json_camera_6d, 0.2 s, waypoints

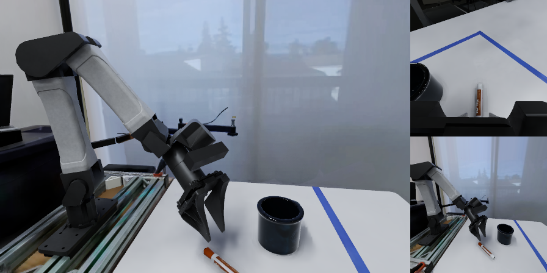R 18 200 491, 57 71 -42, -74 22 -64, 39. Camera 403, -2 -96 -28
{"arm": {"position": [0.018, 0.200, 0.491], "rotation": [0.362, -0.668, -0.650, -0.741, 0.217, -0.636], "gripper": 0.039}}

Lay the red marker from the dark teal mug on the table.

{"arm": {"position": [-0.004, 0.172, 0.504], "rotation": [0.383, -0.648, -0.658, -0.750, 0.198, -0.631], "gripper": 0.038}}
